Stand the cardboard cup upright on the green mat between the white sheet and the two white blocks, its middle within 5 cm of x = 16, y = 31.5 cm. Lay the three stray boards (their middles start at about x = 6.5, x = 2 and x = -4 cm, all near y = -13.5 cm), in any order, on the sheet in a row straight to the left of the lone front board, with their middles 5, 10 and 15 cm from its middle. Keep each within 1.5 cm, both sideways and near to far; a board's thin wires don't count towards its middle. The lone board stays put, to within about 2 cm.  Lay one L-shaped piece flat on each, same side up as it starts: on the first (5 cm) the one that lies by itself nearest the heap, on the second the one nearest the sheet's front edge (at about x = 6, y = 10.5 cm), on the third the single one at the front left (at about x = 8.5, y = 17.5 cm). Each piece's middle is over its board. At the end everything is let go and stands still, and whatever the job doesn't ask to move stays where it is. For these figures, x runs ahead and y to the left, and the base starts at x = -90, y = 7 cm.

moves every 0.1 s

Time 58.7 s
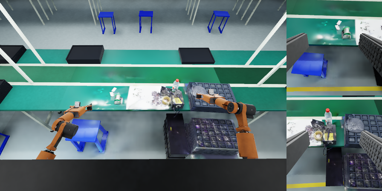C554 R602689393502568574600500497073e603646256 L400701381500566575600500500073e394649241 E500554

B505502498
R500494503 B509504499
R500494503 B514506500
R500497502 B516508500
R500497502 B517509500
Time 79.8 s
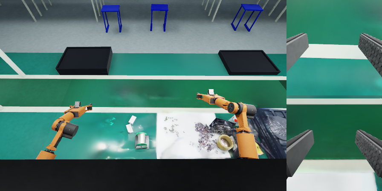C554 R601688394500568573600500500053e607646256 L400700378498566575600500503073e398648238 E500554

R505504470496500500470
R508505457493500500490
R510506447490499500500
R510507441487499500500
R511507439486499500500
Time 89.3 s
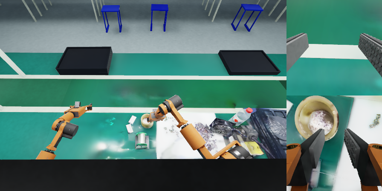C554 R521711353494596529599502513031e576641272 L400700378498566575600500503073e398648238 E500554

R560506484495515501500
R560506484495516501500
R560506484495517501500
R561506484494518502500
R561505485494519502500
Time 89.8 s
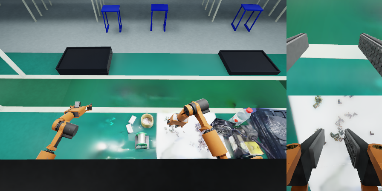C554 R553713345500598520598505479031e592645263 L400700378498566575600500503073e398648238 E500554

R560505485494519501500
R559505484494519501500
R560505484494518502500
R560505484494518502500
R560504485495518502500e520500490
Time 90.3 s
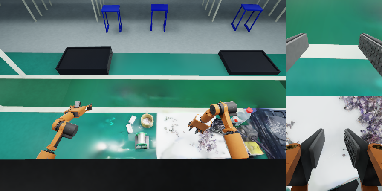C554 R585716338502600509584503446031e605646258 L400700378498566575600500503073e398648238 E500554

R559504485495516501500e520499490
R559505484495515501500
R559504485496513501500
R553507486496511501500
R546510488497509501500
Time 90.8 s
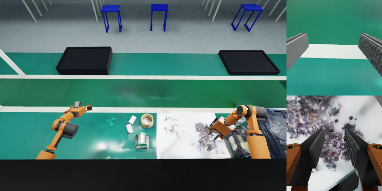C554 R615718330501600500568500427031e617644254 L400700378498566575600500503073e398648238 E500554

R531517492499505500500
R517522496
R506517498
R502511499
R500505500
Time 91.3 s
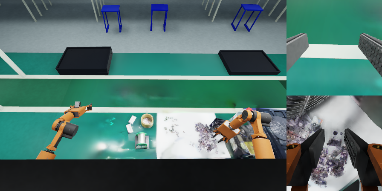C554 R623726329501600500565499424031e620643252 L400700378498566575600500503073e398648238 E500554

hold
hold
hold
R499501498
R497502497
R497502497
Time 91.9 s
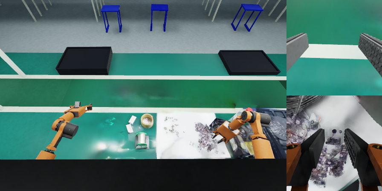C554 R622727328501600499565499424031e620644252 L400700378498566575600500503073e398648238 E500554

R498503498
R499504498
R499504499
R499504499
R500503500
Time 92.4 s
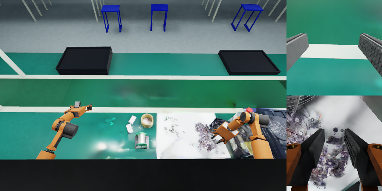C554 R621728328501600500566500424031e619644251 L400700378498566575600500503073e398648238 E500554

R500503500
R500503500
R500502500
R500502500
R500500500
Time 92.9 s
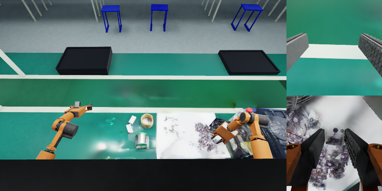C554 R621729328500600500566500425031e619644251 L400700378498566575600500503073e398648238 E500554

R500500500
hold
hold
R500501500500500500483
R500501500500500500483
R501500500500500500489
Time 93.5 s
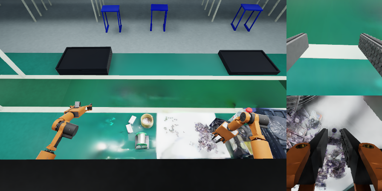C554 R621729328500600500566500425021e619644251 L400700378498566575600500503073e398648238 E500554

R500500499500500500495
R499498499500500500495
R500500499500500500495
R500494500500498500505
R500487500500497500500
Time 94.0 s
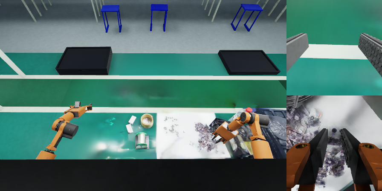C554 R621727328500600500567500425021e619644251 L400700378498566575600500503073e398648238 E500554

R493478500500491500500
R486472499500485500500
R471483498500481500500
R458493498500478500500
R451498498500476500500
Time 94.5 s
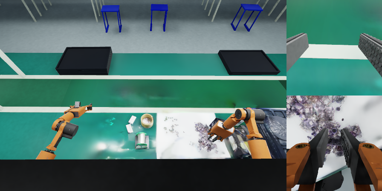C554 R607719326501600500588499452021e618644251 L400700378498566575600500503073e398648238 E500554

R450500498500475500500
R450500497499476500500
R450500497500477500500
R452500498500479500500
R454501497500482500500
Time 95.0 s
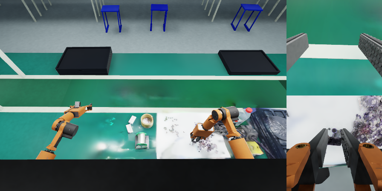C554 R581719324500600499600500493021e610646254 L400700378498566575600500503073e398648238 E500554

R464507499500489500500
R474515499500493500500
R486518500500496500500
R496519499
R500513500
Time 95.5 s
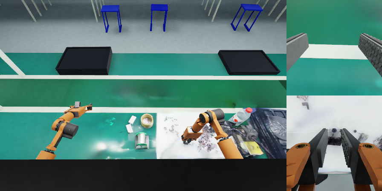C554 R571726324500600499600500503021e605647255 L400700378498566575600500503073e398648238 E500554

R500508500
R500504500
hold
hold
hold
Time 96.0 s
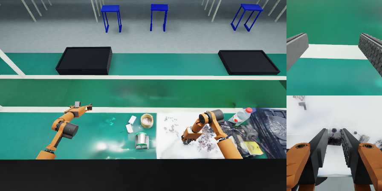C554 R572728324500600499600500503021e605647255 L400700378498566575600500503073e398648238 E500554

R500500500500500500515
R500500500500500500515
R500501500500500500512
hold
hold
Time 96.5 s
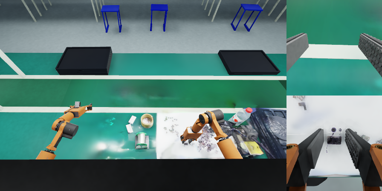C554 R572728324500600499600500503034e605647255 L400700378498566575600500503073e398648238 E500554

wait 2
R500500499
hold
R500492500500499500500
R501484500500497500500
R514481496500490500500
R526481493500485500500
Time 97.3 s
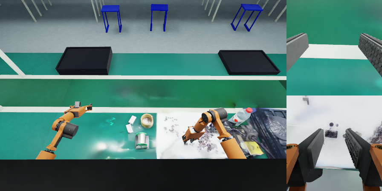C554 R575722323501600499599500515034e610646254 L400700378498566575600500503073e398648238 E500554

R544490487500480500500
R558498482500475500500
R563501480500474500500
R565501480500473499500
R561500482500478499500
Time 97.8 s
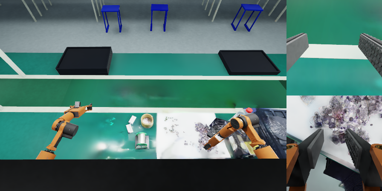C554 R605720314500600499581500559034e636639246 L400700378498566575600500503073e398648238 E500554

R555500484500483499500
R539510488500490500500
R524518492500495500500
R511516495
R503512498
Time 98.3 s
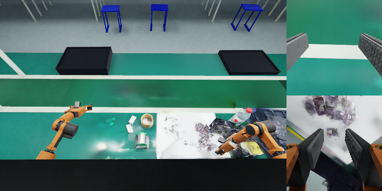C554 R620725310500600500571500570034e647633239 L400700378498566575600500503073e398648238 E500554

R500506500
hold
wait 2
R499501499
R498502497
R498503497
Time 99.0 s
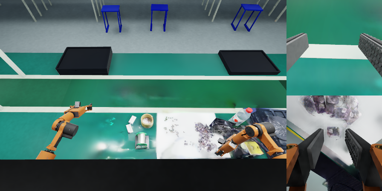C554 R620727309500600499571500570034e647633239 L400700378498566575600500503073e398648238 E500554

R498504498
R499504499
R500503500
R500502500
R500502500
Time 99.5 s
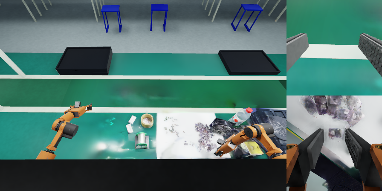C554 R619728309500600500571500570034e646634238 L400700378498566575600500503073e398648238 E500554

R500502500
R500502500
R500502500
R500502500
R500502500
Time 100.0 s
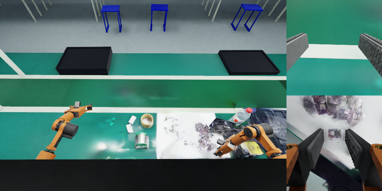C554 R619729309500600500571500570034e646634238 L400700378498566575600500503073e398648238 E500554

R500502500
R500502500
R500500500
hold
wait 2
R500501500500500500481
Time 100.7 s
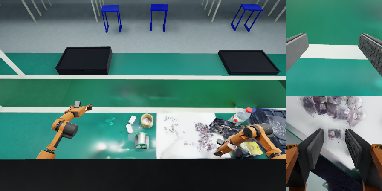C554 R619729310500600500571500570031e646634238 L400700378498566575600500503073e398648238 E500554

R500501500500500500481
R500500500500500500487
R500499499500500500495
R499497500500500500495
R500499500500500500495
R500493500500501500505
R500486500500503500500
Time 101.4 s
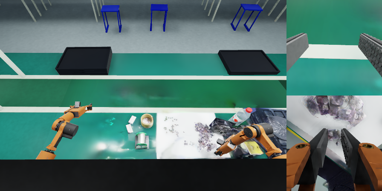C554 R619727309500600500572500570021e645634239 L400700378498566575600500503073e398648238 E500554

R493478501500507500500
R486472503500510500500
R471482507500512500500
R458493509500514500500
R452498509500516501500
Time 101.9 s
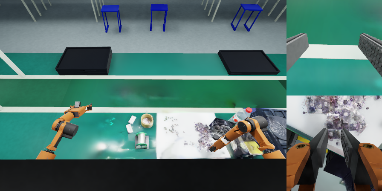C554 R605718311501600499586500550021e637638242 L400700378498566575600500503073e398648238 E500554

R450499510500517501500
R448500510500517500500
R448500511500517500500
R449500511500516501500
R449499511500516501500
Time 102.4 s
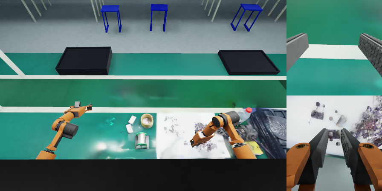C554 R579718317500600499598500519021e615646250 L400700378498566575600500503073e398648238 E500554

R451499510500514500500
R453500509500511500500
R463507507500507500500
R472513505500504501500
R486517503
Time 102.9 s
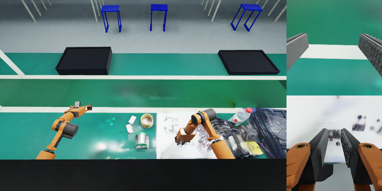C554 R559722320500600499600500503021e598647255 L400700378498566575600500503073e398648238 E500554

R495519501
R499514500
R500508500
R500504499
R500501500
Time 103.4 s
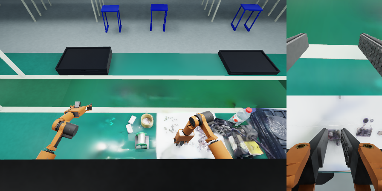C554 R559728320500600499600500502021e598647254 L400700378498566575600500503073e398648238 E500554

hold
hold
hold
R500499500500500500514
R500500500500500500511
R500500500500500500508
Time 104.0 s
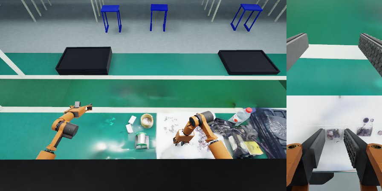C554 R559728320500600499600500502030e598647254 L400700378498566575600500503073e398648238 E500554

hold
hold
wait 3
R500492500502500500500
R501485500504500500500
R513481502509499500500
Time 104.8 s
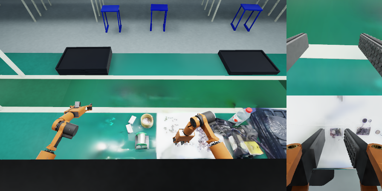C554 R559723320499600504600500504030e600647250 L400700378498566575600500503073e398648238 E500554

R524478505513499500500
R542487507518499500500
R556498510522498501500
R562501510524498501500
R566503508525499500500
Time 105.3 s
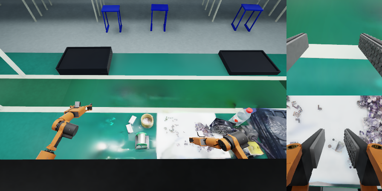C554 R584719327497590542600501506030e625643226 L400700378498566575600500503073e398648238 E500554

R565502507524498500500
R563501507522498500500
R558505509517499500500
R549508511513499501500
R537511511506499500500
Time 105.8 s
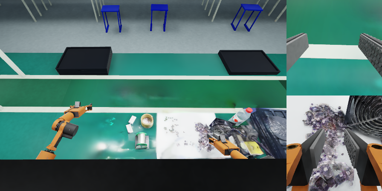C554 R614721333494572569600500509030e646629211 L400700378498566575600500503073e398648238 E500554

R527512512
R516510509e506500510
R509505507e501501506
R503502503
hold
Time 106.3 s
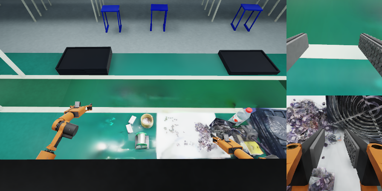C554 R621725337494572570600499509030e650628215 L400700378498566575600500503073e398648238 E500554

hold
hold
R500502502
R500503504
R500502504
R499503503
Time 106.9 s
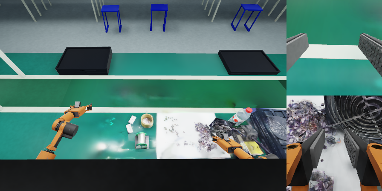C554 R621725338494571570600499509030e650628216 L400700378498566575600500503073e398648238 E500554

R499504503
R500502502
R500503500
R500505500
R500503500
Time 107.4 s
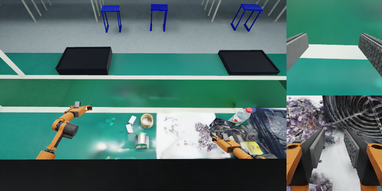C554 R621727339494571570600499509030e650629217 L400700378498566575600500503073e398648238 E500554

R500501500
R500501500
R500502500
hold
R499501500
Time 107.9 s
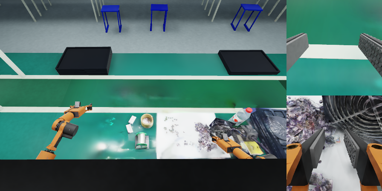C554 R621727339494571570600499509030e650629217 L400700378498566575600500503073e398648238 E500554

R499502500
R500502500
R500500500
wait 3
R500500500500500500488
R500500500500500500488
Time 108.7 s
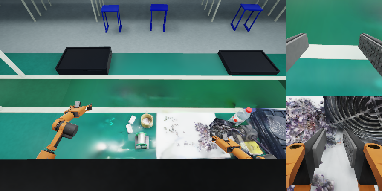C554 R621727339494571570600500509024e649629217 L400700378498566575600500503073e398648238 E500554

R500500500500500500491
hold
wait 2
R500494498
R500487496
R493479491
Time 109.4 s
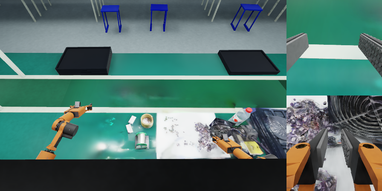C554 R619724337493571570600500510021e648629215 L400700378498566575600500503073e398648238 E500554

R485473488
R468483488
R455495490500501500500
R450500491
R445501490500501501500
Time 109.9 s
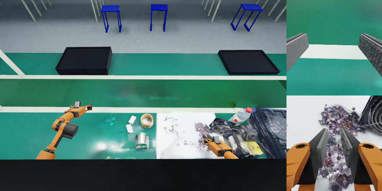C554 R600718331494571570600499509021e633634205 L400700378498566575600500503073e398648238 E500554

R446500491500502501500
R447500491
R448500491500502500500
R448500491e438506487
R448500492500502500500
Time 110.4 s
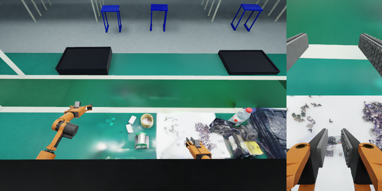C554 R572718326497571570600499506021e604639198 L400700378498566575600500503073e398648238 E500554

R446500491
R448500491500502501500
R451500492
R460506494
R469512495
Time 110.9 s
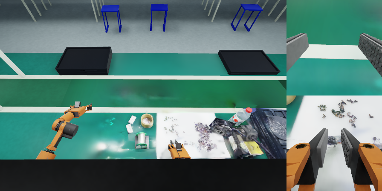C554 R548720322498571570600500504021e578637195 L400700378498566575600500503073e398648238 E500554

R484517498
R496521499
R499515500
R500508501
R500504501
